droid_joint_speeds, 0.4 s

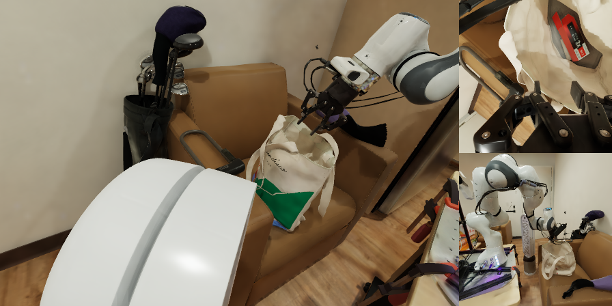R joints -73 37 61 -142 -67 171 -68, 527 45 152, 36 27 -89, -85 -31 -44, 47. Camera 271 668 486, 54 -60 -59, -69 -71 9

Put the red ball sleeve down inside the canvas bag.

[-0.70, 0.05, 0.78, -0.10, 0.23, -0.32, -0.23, 0.47]
